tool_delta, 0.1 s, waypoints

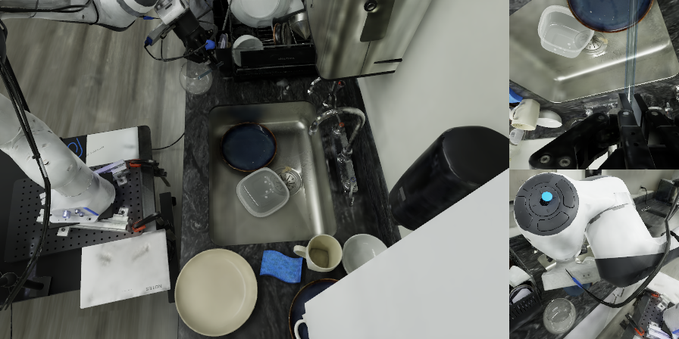R -132 743 735, 53 77 -35, 48 7 87, 8. Camera 974, -1 89 45, 100 1 0

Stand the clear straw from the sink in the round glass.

R539528459504480510492
